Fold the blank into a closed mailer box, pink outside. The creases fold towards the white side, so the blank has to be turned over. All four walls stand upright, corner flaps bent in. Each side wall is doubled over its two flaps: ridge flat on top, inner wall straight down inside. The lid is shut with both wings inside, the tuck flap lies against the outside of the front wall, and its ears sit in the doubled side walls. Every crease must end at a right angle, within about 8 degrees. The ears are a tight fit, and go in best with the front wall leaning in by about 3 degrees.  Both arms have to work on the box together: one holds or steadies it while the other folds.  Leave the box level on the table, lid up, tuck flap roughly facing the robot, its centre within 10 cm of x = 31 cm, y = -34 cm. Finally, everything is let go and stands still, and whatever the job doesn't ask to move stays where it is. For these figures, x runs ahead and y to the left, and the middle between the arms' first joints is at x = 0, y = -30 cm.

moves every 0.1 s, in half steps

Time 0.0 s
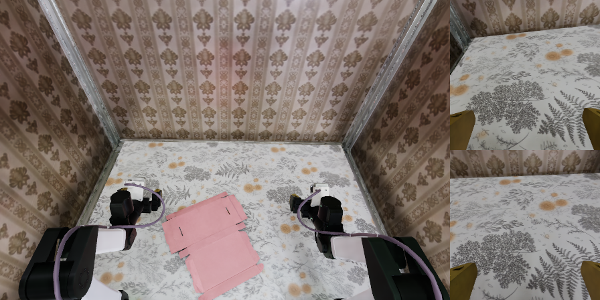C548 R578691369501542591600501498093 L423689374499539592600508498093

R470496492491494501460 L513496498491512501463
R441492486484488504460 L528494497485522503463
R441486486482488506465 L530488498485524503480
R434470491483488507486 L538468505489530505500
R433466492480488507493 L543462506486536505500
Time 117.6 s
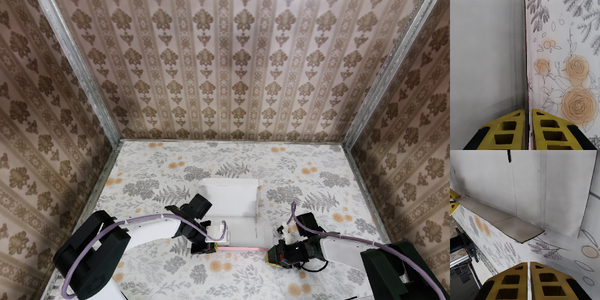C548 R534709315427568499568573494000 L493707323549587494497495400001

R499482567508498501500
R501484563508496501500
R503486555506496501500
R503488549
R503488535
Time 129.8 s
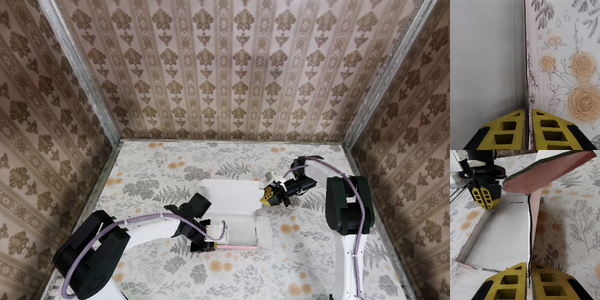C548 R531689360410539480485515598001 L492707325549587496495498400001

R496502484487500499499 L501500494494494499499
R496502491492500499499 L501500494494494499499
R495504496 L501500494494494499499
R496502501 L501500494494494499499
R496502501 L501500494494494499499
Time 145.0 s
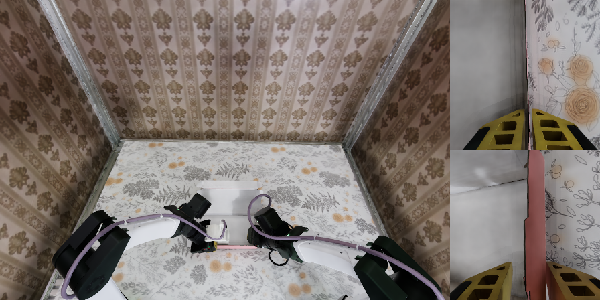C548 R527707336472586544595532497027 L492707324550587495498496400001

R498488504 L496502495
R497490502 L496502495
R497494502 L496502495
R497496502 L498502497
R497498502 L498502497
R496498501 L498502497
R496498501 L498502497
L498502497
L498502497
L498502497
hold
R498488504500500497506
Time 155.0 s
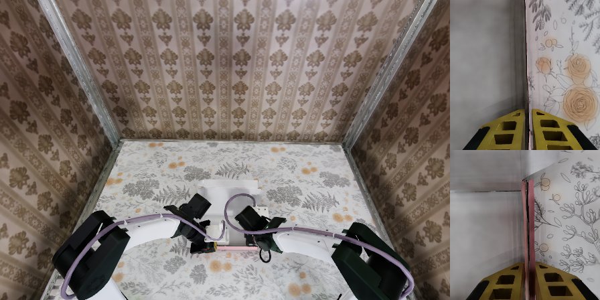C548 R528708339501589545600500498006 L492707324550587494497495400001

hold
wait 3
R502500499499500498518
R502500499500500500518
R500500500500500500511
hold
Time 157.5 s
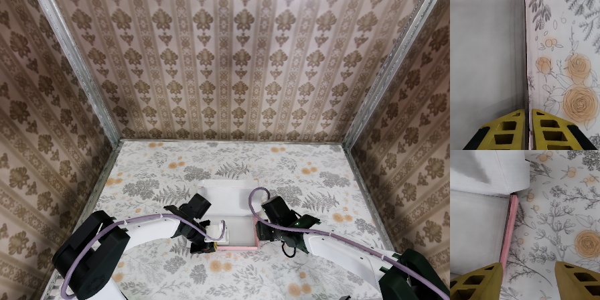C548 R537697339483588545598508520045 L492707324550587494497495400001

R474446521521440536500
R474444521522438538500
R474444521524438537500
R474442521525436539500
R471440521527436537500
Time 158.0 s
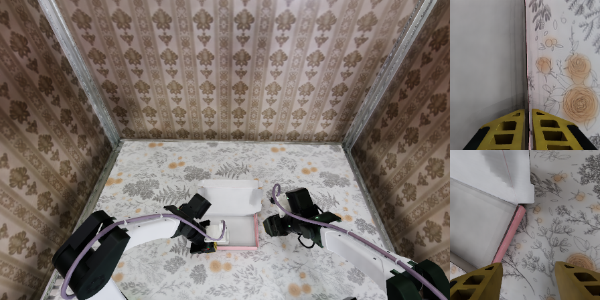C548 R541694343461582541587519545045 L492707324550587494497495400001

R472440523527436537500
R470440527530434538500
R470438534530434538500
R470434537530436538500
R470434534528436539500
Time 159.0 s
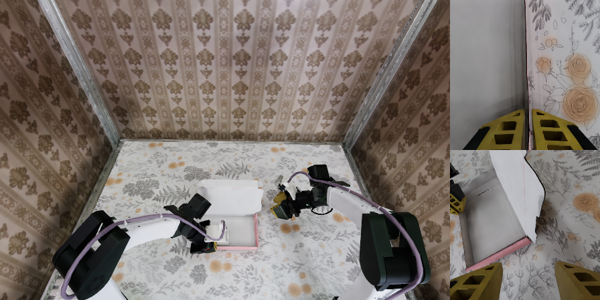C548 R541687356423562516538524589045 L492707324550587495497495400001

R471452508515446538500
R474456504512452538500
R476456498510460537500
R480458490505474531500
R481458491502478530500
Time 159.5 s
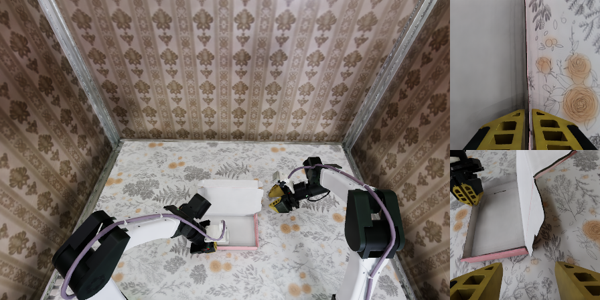C548 R538687359416554499511520597045 L492707324550587495497495400001

R483456497502480530500
R481458508503478532500
R484462504501478532500
R486462498497486527500
R487460492495494524500
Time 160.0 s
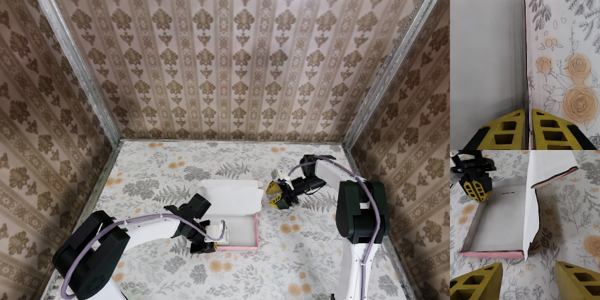C548 R537686361414550489496516599045 L492707324550587495497495400001

R489460488494500522500
R488460494494504522500
R489460498494504522500
R487462499494504522500
R490464500494504519500
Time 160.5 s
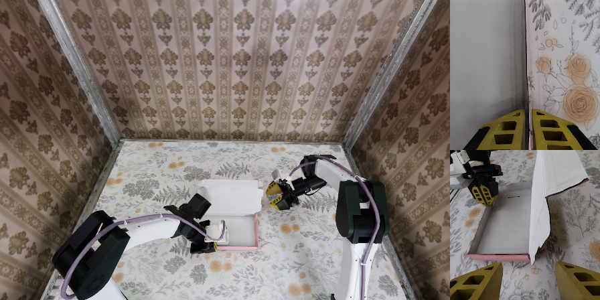C548 R537684359412546487494517598045 L492707324550587495497495400001

R492472503496504515500
R494482502497504512500
R495490504497504507500
R497496502
hold
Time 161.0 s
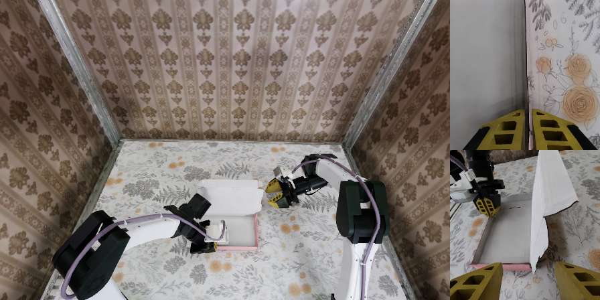C548 R536681359409541488495518598045 L492707324550587495497495400001

hold
R500504500
R500504500
R501504502
R500504500
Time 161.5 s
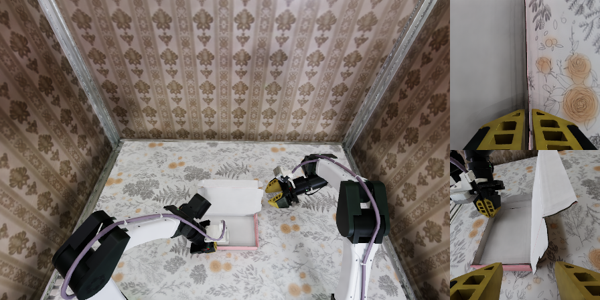C548 R536681360409540488496519598045 L492707324550587495497495400001

hold
R500504500
hold
hold
hold
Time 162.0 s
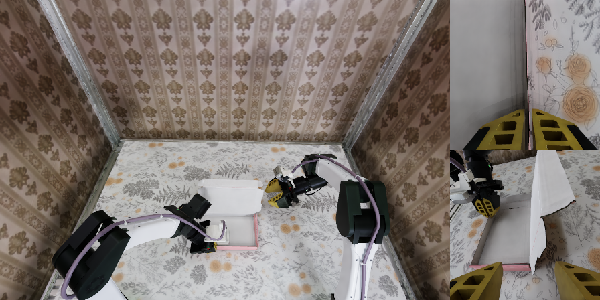C548 R536681360409540488496519598045 L492707324550587495497495400001

hold
hold
hold
hold
R490500503497500500500
R482502506494500499500
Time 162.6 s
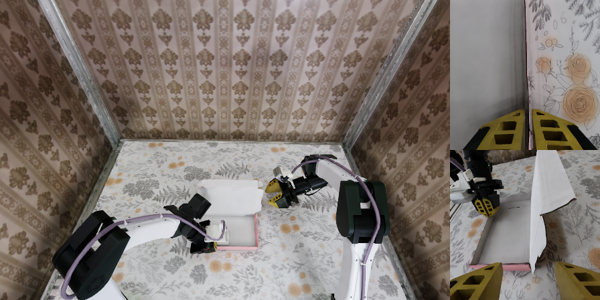C548 R536681360409540488496519598045 L492707324550587495497495400001

R479502508494500499500
R480502507
R479502508496500501500
R481504511496502501500
R478504514493502500500
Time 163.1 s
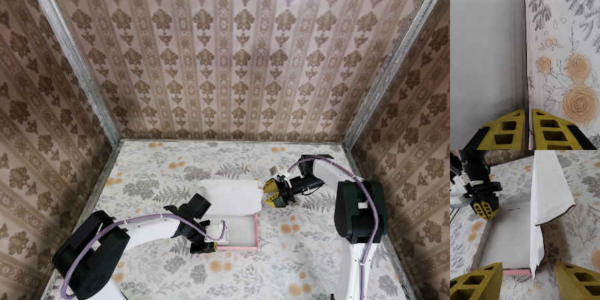C548 R533682360410541488497523597045 L492707324550587495497495400001

R475504513493500500500
R477504512494500502500
R482504513
R489502515
R492502513
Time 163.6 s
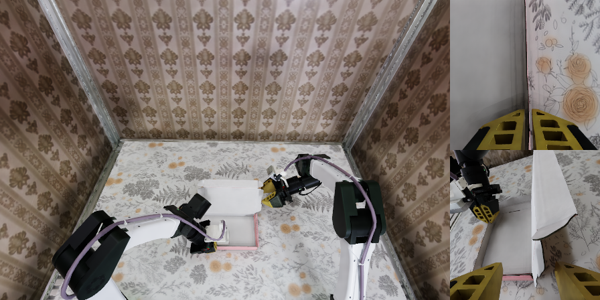C548 R531682360410541487498526596045 L492707324550587495497495400001

R492502513
R492502513
R491502511
R493498507
R495496504
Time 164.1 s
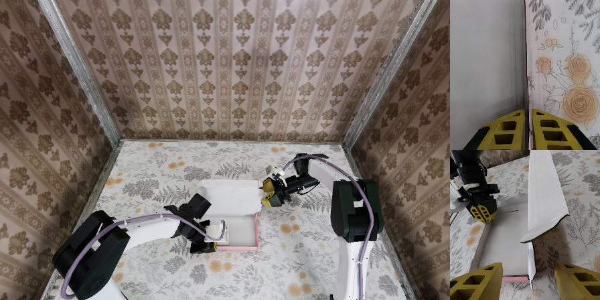C548 R530683362410541487497526596045 L492707324550587495497495400001

R497494502
R500498500
hold
hold
R500500500500500500460
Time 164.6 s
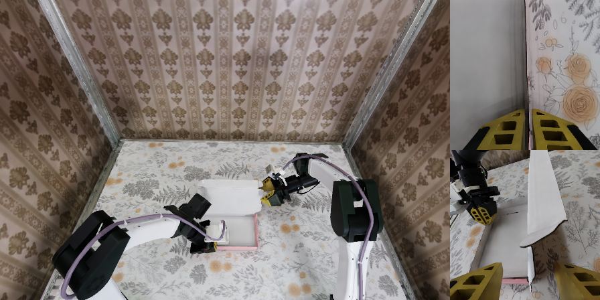C548 R530682362409540487497526597035 L492707324550587495497495400001

R500500500500500500460
R500500500500500500475
hold
hold
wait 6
R502500499501516494499
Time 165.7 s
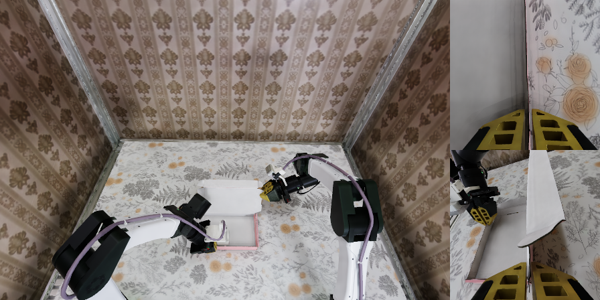C548 R530682362409540487498527596001 L492707324550587495497495400001

R500500497500532490499
R500500493502544486499
R500500497500552483499
R499500506496556481499
R500500507494560482499
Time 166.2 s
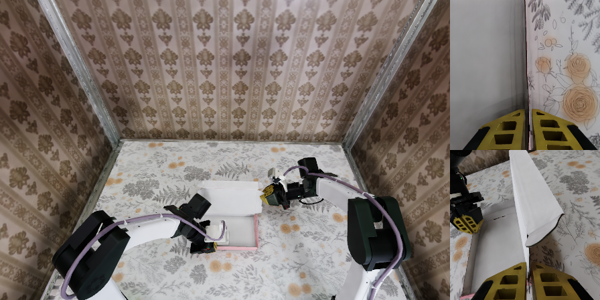C548 R530682360411544510522523595001 L492707324550587494497495400001

R499500508494562482499
R499500506496564481499
R500500507496564481499
R501500504497566482499
R502502503498566484499
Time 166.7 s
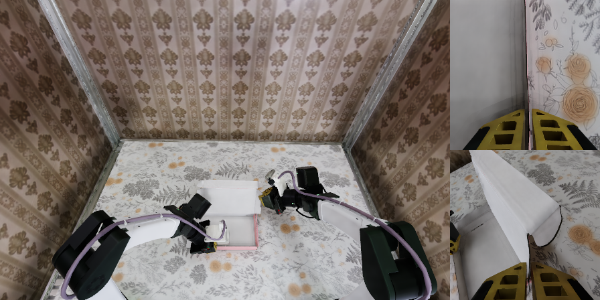C548 R529682360424554537555521581001 L492707324549587494498495400001

R504502502499566486499
R506502501501564484499
R508502501501564484499
R507502500502564486499
R510502497504564485499
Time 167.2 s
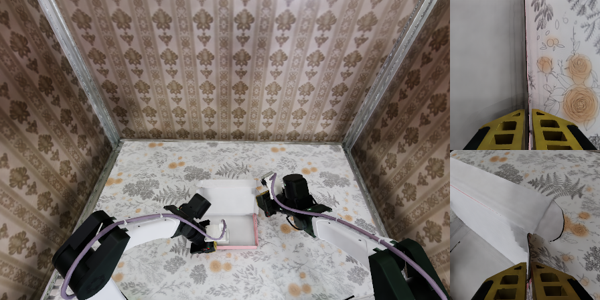C548 R528682361447561560581515556001 L492707324549587495499494400001

R512502496505564486499
R514502495505564486499
R516504496505564486499
R518502494504564485499 L500500497503506500499
R519502496502564486499 L500500497503506500499
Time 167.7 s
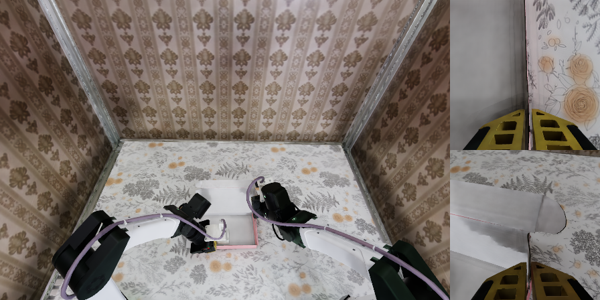C548 R527681361475562574596506527001 L492707324549587495500494400001

R520502498499566486499 L500500497503506500499
R520502498501566484499 L502500499502506499499
R520502498501566484499 L503500498502506499499
R524502495503550488499 L502500499503506500499
R525502494504534492499 L502500499503506500499
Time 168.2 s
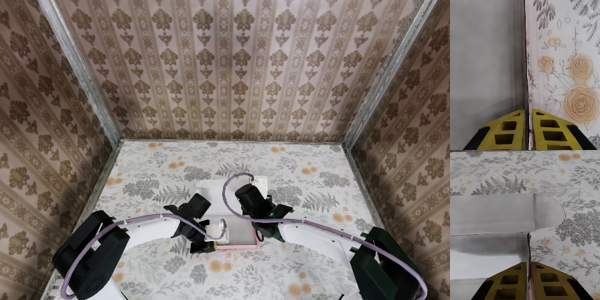C548 R526681361503564577600499497001 L492707324549587495501494400001

R525502494504520495499 L502500499503506500499
R524504495502516496499 L504500499502506499499
R524504495502514496499 L503500498502506499499
R522504496502514496499
R519504496502512496499 L503500498
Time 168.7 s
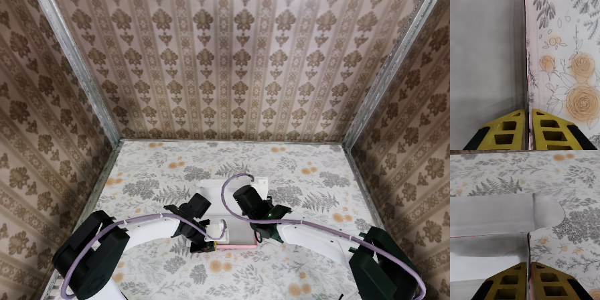C548 R527681360507563577600499493001 L492707325549587496498496400001

R518504497502510496499 L502500496
R516504498502506496499 L504500495
R514504499 L504500495
R513504501 L504500495
R509504499 L504500495
R509504499 L501500494
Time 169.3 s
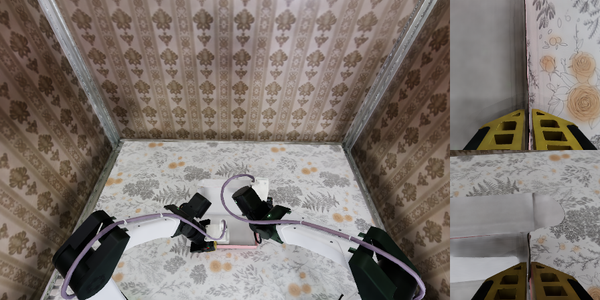C548 R527681360508562578600499490001 L492707325549587496497497400001

R509504499 L501500494
R509504499 L501500494
R507504500 L501500494
R507504500 L501500494
R507504500 L501500494
R507504500 L501500494
R507502500 L501500494
R507504500 L501500494
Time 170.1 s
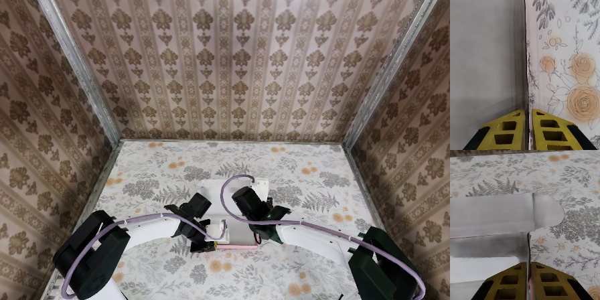C548 R527681360509562578599498490001 L492707325549587496498497400001

R507504500 L499500496
R507504500
R507504500
R507504500
R504500499
R502498499
R502498499498500497519
R502498499499500498519
R500496500499500498514
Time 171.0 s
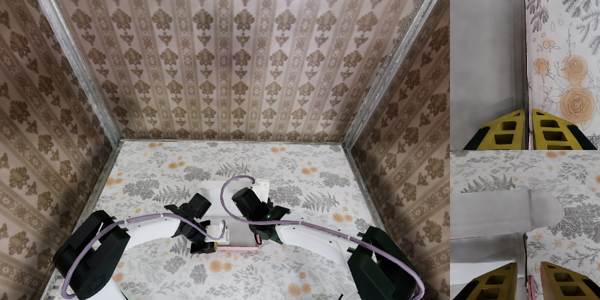C548 R528683359511564576599496489019 L493707323550586493497494400001

R494488505 L497502507
R491484509 L497502507
R490482510505496504500 L497502507
R488482511505496504500 L497502507
R488482511505496504500 L497502507
R490482510505498504500 L496502505
R490482510505498504500 L496502505
R490482510505498504500 L496502505
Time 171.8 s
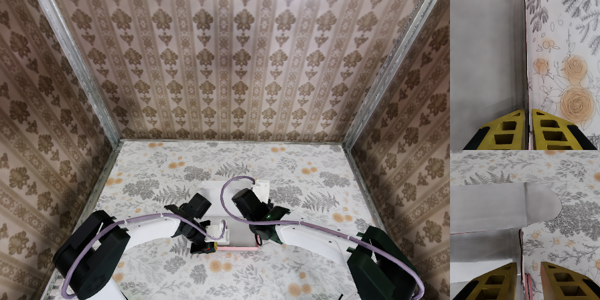C548 R529683358512564576599495489019 L492707323550586493497493400001

R490482510505498504500 L496502505
R490484510505498504500 L496502505
R492488506505498504500 L498502504
R495492504 L500500503
R498496501
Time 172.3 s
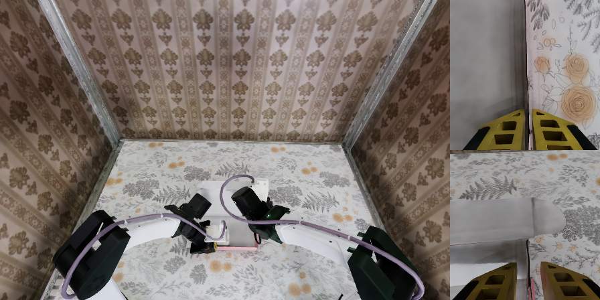C548 R528682360510563577599496490019 L492707323549587493497494400001

hold
hold
hold
R498490470498498501500
R495480442500494503500
R500476431500494503500
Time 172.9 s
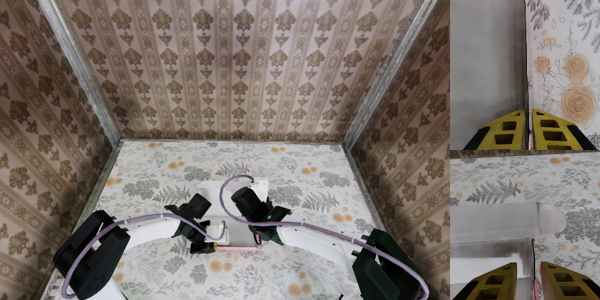C548 R525678358506561579600500492019 L492707323549587493497494400001

R513482439486488505500
R531498461472484505500
R537512473461478508500
R533514474454470511500
R517508473452462515500
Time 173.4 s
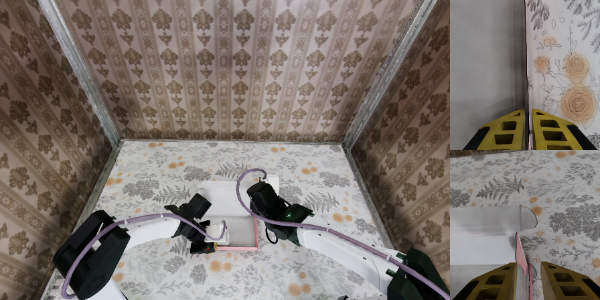C548 R531673355495569573600508499019 L492707323549587493497494400001

R505498472452458519500
R499492474455456523520
R495492469455454523520
R492494469453452524511
R489498471452452525500
